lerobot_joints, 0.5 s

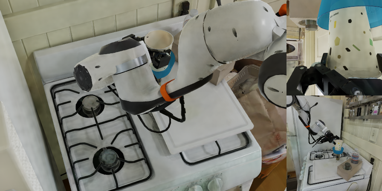R joints 7 17 22 -113 -71 95 132, 599 50 265, 31 -86 -41, 95 32 4, 81. Camera -99 554 1116, 52 -33 -79, -54 -84 0
{"j1.pos": 7.1, "j2.pos": 17.3, "j3.pos": 22.4, "j4.pos": -113.2, "j5.pos": -71.1, "j6.pos": 94.8, "j7.pos": 131.9, "grip.pos": 93}

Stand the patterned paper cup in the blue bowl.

{"j1.pos": 7.0, "j2.pos": 18.4, "j3.pos": 21.9, "j4.pos": -113.5, "j5.pos": -73.3, "j6.pos": 96.6, "j7.pos": 134.5, "grip.pos": 93}
